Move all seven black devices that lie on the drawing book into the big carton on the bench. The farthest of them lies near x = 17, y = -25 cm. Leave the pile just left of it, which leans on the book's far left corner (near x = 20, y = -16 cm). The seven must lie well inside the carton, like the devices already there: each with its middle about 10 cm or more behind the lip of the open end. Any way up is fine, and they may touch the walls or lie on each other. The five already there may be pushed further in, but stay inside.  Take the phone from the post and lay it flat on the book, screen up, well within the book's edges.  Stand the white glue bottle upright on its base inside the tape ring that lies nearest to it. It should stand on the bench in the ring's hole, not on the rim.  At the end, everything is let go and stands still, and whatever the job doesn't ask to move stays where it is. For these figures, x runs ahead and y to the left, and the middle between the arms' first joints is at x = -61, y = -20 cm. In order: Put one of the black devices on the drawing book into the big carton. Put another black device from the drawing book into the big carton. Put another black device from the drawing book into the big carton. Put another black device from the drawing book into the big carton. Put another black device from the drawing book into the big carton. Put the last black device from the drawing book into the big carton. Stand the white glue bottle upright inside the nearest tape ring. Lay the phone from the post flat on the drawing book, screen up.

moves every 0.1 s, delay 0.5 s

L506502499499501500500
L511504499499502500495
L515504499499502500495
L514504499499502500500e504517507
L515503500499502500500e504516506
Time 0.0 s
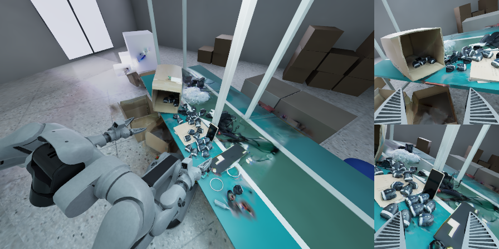C547 R524670344546539580588468465119e424627216 L413665412546537581577528443119e298605315

L515503500499502499500
L515502500499502499500
L509502500
L509502501499501500495
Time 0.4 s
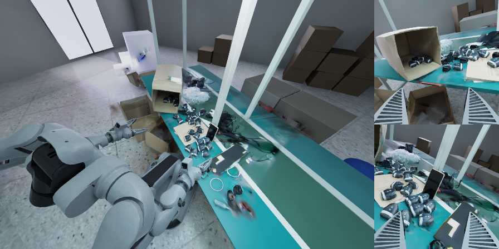C547 R524670344546539580588468465119e424627216 L417667411548539579576527441114e299608318

L512504499498502500495
L515503500
L515503500499502500500e505508520
L515502501499503500500e504505521
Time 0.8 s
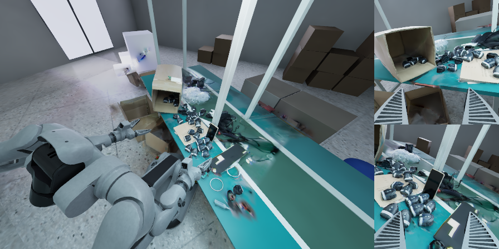C547 R524670344546539580588468465119e424627216 L423668411550540577575525438114e300614321

L514504500
L514505499499502500500
L510502501
L510502501500502500494
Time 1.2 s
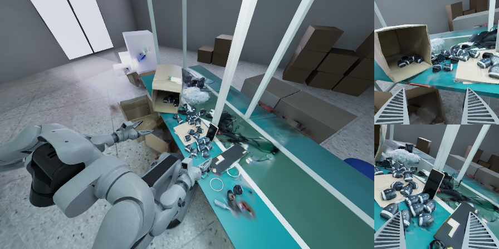C547 R524670344546539580588468465119e424627216 L428670410552542575574523436110e302618326

L512504500499502500494
L514504500499502500500
L514503501499502500500e507507517
L513503501499502500500e507506517
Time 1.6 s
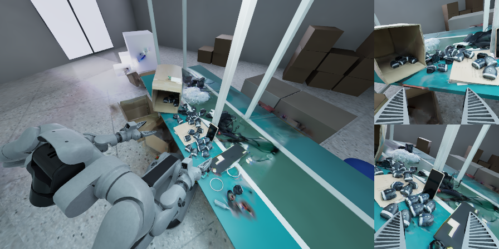C547 R524670344546539580588468465119e424627216 L433672409554543572572522434110e304621332

L513503501499502500500
L514504501499502500500
L510502502
L509501502500501500495
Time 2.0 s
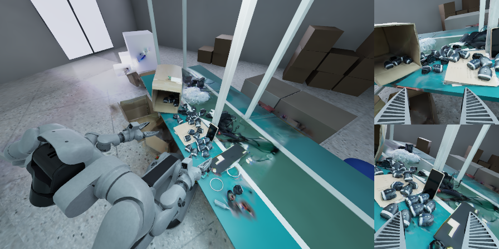C547 R524670344546539580588468465119e424627216 L439674408556544570570520431104e307625336

L512504500499502500495
L513504501499502500500
L514503501499502500500
L514503500499502500500
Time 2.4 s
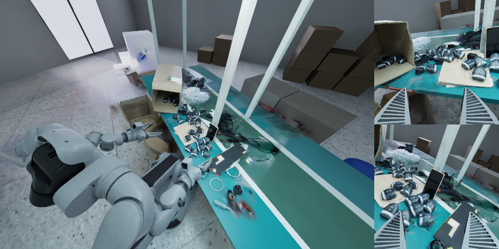C547 R524670344546539580588468465119e424627216 L444675408559545567568518429104e310628342

L514503501499502500500
L514504501499502500500
L510502502
L510502501499501500494
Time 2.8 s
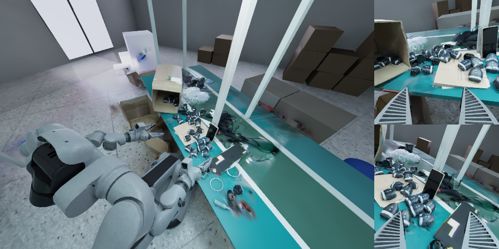C547 R524670344546539580588468465119e424627216 L449677407560546565566517427099e313632345

L512504499498502500494
L514503501
L514504500499502499500e511513503
L514503501499502499500
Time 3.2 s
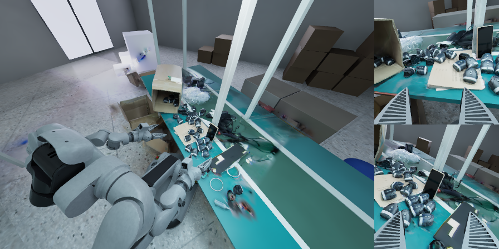C547 R524670344546539580588468465119e424627216 L454679407562547562564516425099e317636348

L513504500498502500500
L514503501
L511502500
L510502502499501500495
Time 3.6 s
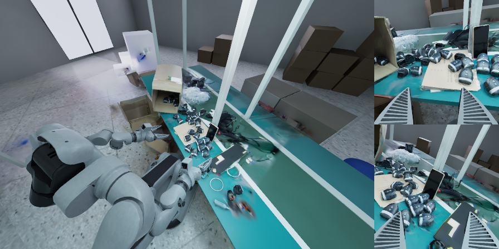C547 R524670344546539580588468465119e424627216 L459681406564548560562514423093e320640350

L512503502499502500495
L515504499498503500500
L514504499
L515504499499502499500
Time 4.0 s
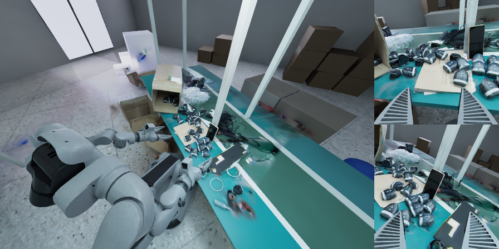C547 R524670344546539580588468465119e424627216 L465683405566550557560512421093e325644352

L514504500499502499500
L514503501499502500500
L511501501
L511502500499502500500
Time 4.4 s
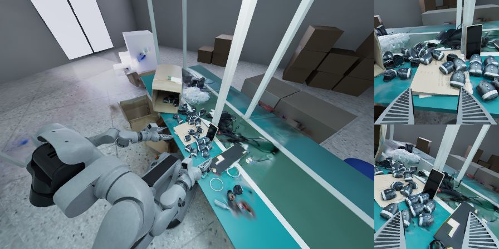C547 R524670344546539580588468465119e424627216 L470684405567551554558510419088e329646354

L513504499
L514505498498502499500
L513503500
L512502501499502500500
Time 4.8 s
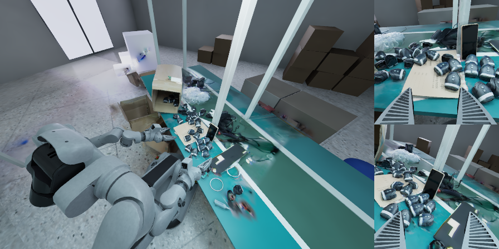C547 R524670344546539580588468465119e424627216 L475686405569551552556509417088e333649356

L509500501
L508502500499501500493
L509504498499501500493
L509503498499502500500
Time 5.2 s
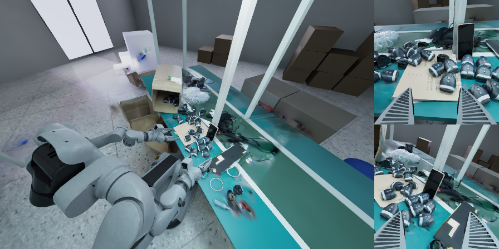C547 R524670344546539580588468465119e424627216 L480688404570552548553506416088e336650358

L508502499
L507502500
L506502500499501500500
L505501501
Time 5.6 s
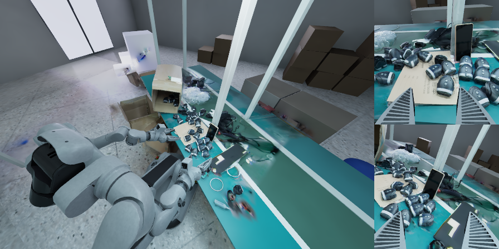C547 R524670344546539580588468465119e424627216 L483689404571553547552506415083e340652359

L505502500
L505502499
L505502500499501500500
L505502501
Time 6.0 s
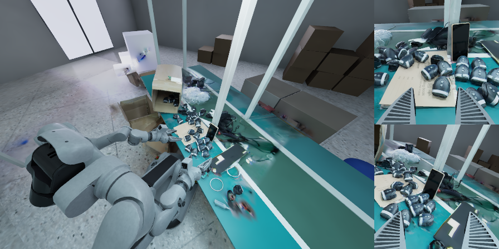C547 R524670344546539580588468465119e424627216 L487690403572553545551504414081e342652361

L503501500
L504501498
L505502498500501500500
L505502500
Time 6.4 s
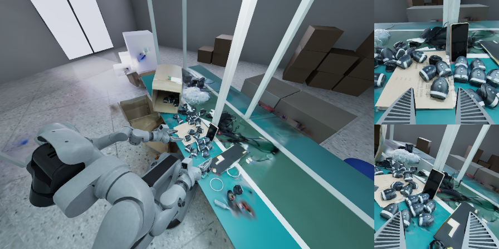C547 R524670344546539580588468465119e424627216 L489690403572553544550503413081e344653361

L504501501500501500500
L505500501
L504500501
L502500500
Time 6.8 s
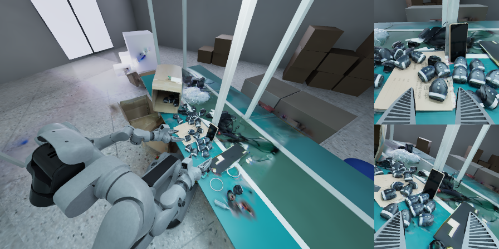C547 R524670344546539580588468465119e424627216 L490691403573553543549503413081e345653362

hold
hold
hold
L504504502
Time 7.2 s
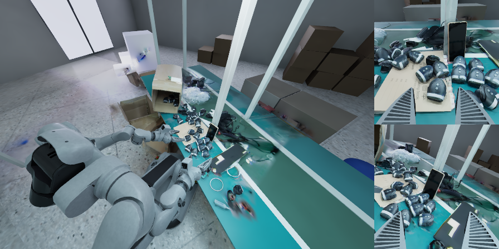C547 R524670344546539580588468465119e424627216 L492692403573554542548503413081e346653363

L508508504
L509509506
L510509507
L510509507
L509508506
L509508506
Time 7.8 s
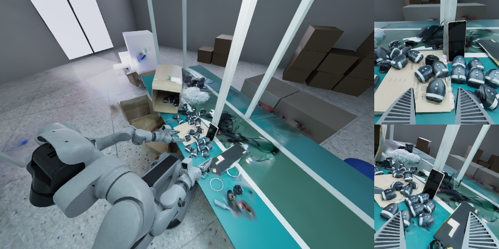C547 R524670344546539580588468465119e424627216 L493693403573554542548503412081e347654363

L506505504
L505504504
L506506504499500499500
L507506504
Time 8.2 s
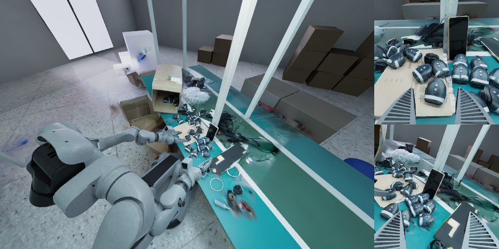C547 R524670344546539580588468465119e424627216 L496697405573554542548503412081e350654364

L506505504
L506505503
L505504504
L504504503
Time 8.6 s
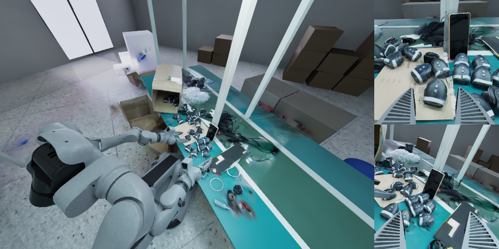C547 R524670344546539580588468465119e424627216 L499700406573554542548502412081e352655365

L504503503
L504503502
L504502502
L503502502
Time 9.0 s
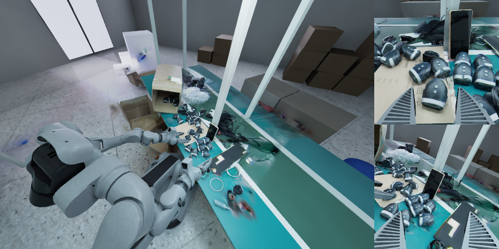C547 R524670344546539580588468465119e424627216 L501703407573554541548502412081e354655365

L503503502
L503503502
L503502502
L503502502
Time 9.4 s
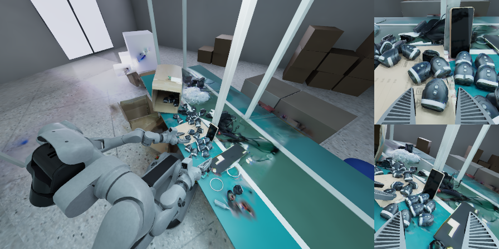C547 R524670344546539580588468465119e424627216 L502705408573554541548502412081e355656365

L503502502
L503503502
L503503502
L503503502
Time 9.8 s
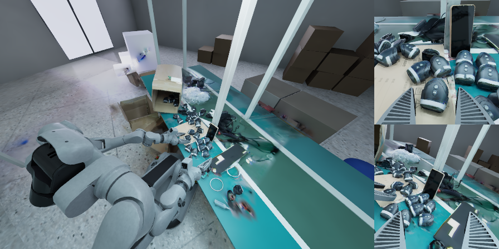C547 R524670344546539580588468465119e424627216 L503706409573554541548502412081e356656366

L502501502500500500495
L501499501500500500495
L501499501500500500494
L501500500500500500494
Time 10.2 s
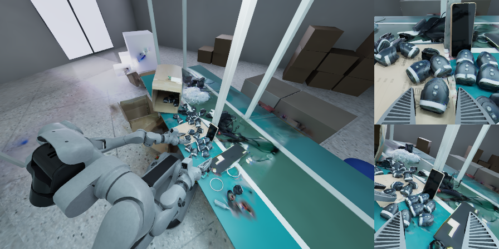C547 R524670344546539580588468465119e424627216 L504708409573554541548502412081e357656366

L500500500500500500494
L500500500500500500494
L500500500500500500494
L500500500500500500494
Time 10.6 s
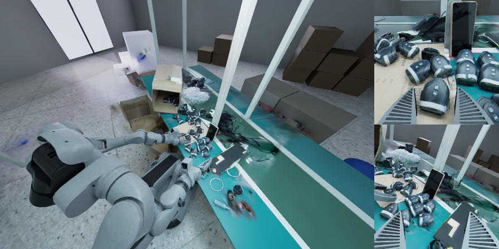C547 R524670344546539580588468465119e424627216 L505708410574554541548502412076e358656366

L500500500500500500494
L500500500500500500494
L500500500500500500494
L500500500500500500494
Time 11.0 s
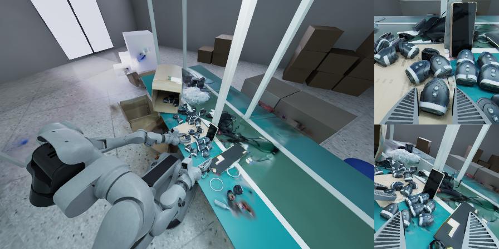C547 R524670344546539580588468465119e424627216 L505708410574554541548501412067e358656366

L500500500500500500494
L500500500500500500494
L500500500500500500495
L500500500500500500495
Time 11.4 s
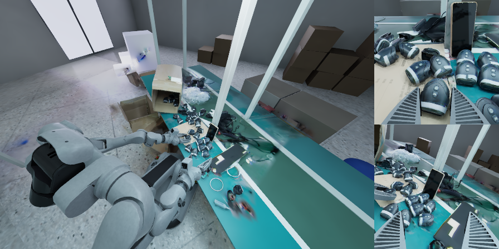C547 R524670344546539580588468465119e424627216 L505708410574554541548501412057e358656366

L500500500500500500507
hold
hold
hold
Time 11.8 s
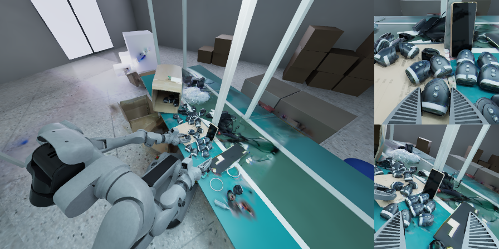C547 R524670344546539580588468465119e424627216 L505708410574554541548501412055e358656366

L494488497
L489476494
L489471495
L493469498
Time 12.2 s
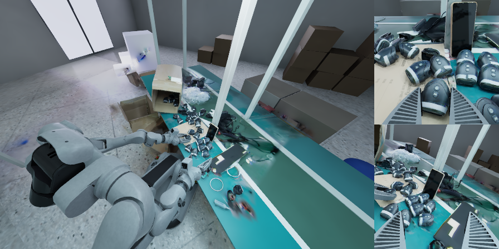C547 R524670344546539580588468465119e424627216 L505708410574554541548501412055e357656366

L494478504501499501500
L494487508501498500500
L493492510500498500500
L493493510500498501500
L493495509500498501500
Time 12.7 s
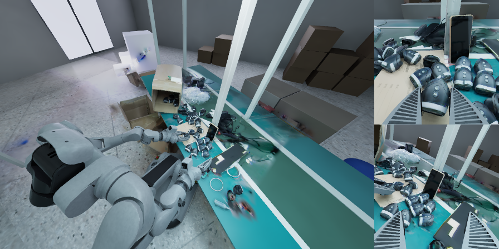C547 R524670344546539580588468465119e424627216 L502698409574553541548501412055e355655366

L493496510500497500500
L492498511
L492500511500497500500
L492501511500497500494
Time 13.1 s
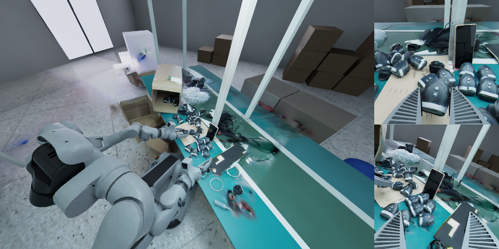C547 R524670344546539580588468465119e424627216 L499693412572553544550503414055e355655367

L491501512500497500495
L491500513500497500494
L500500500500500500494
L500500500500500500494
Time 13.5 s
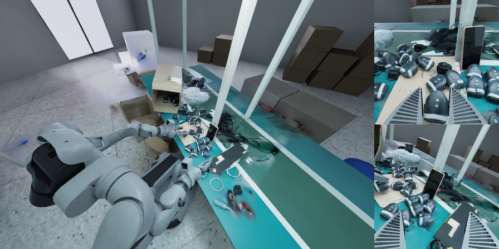C547 R524670344546539580588468465119e424627216 L497691417571553547553503415051e354654367

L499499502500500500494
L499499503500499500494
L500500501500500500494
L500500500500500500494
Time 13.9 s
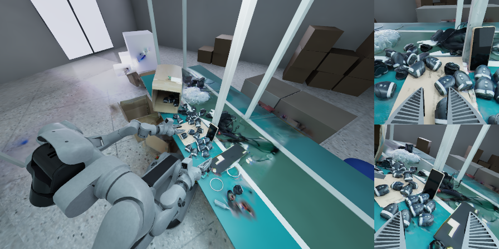C547 R524670344546539580588468465119e424627216 L494691421569553549556504417043e353654367

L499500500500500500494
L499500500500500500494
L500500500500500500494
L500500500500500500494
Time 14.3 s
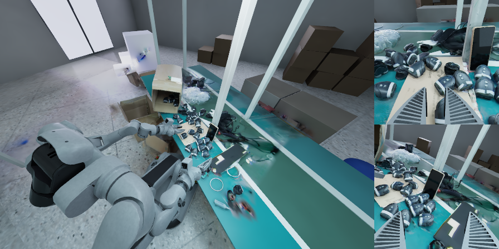C547 R524670344546539580588468465119e424627216 L494691421569553549556504417034e353654367

L500500500500500500494
L500500500500500500494
L500500500500500500494
L500500500500500500494
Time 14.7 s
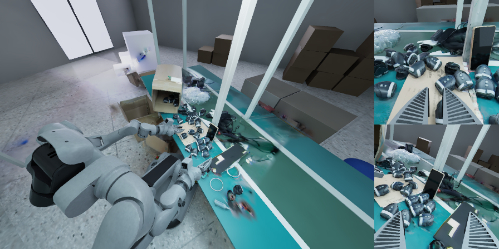C547 R524670344546539580588468465119e424627216 L494691421569553549556504417024e353654367

L500499500500500500495
L500499500500500500495
L500500500500500500495
L500500500500500500495
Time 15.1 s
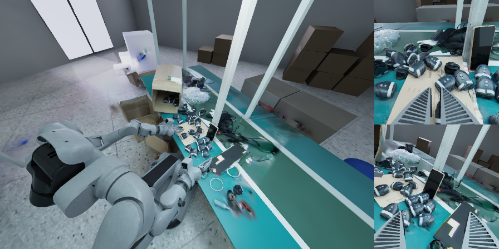C547 R524670344546539580588468465119e424627216 L494691421569553549556504417015e353654367

hold
hold
hold
L497501495501500499534
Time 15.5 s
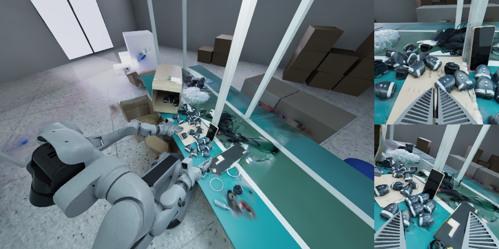C547 R524670344546539580588468465119e424627216 L494691421569553549556504417003e353654367

L493501490502501499534
L491504487502501500523
L492504488502501500500
L492503489
L494503493501501499500
L495502494501501499535
